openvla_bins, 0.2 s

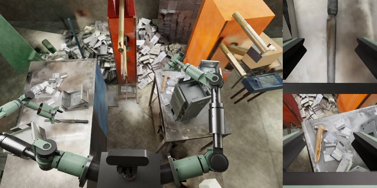R 255 -201 1404, 18 -4 98, 98 13 -17, 73. L -677 196 1413, 46 44 77, -2 87 -49, 75. Camera 1385, 1 -49 -87

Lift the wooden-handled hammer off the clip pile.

135 144 152 138 145 135 255 128 128 128 128 128 128 255
